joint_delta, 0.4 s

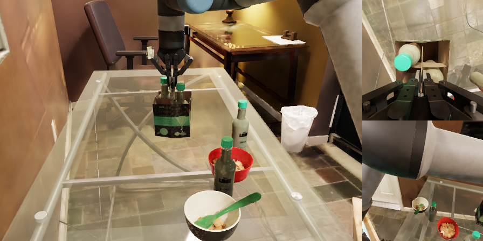R joints -221 -54 66 -102 -90 32, 641 -373 190, -1 1 -100, -95 -30 1, 3. Camera 295 433 497, 33 -83 -45, -93 -37 0

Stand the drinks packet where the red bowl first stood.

R499496496500500500498
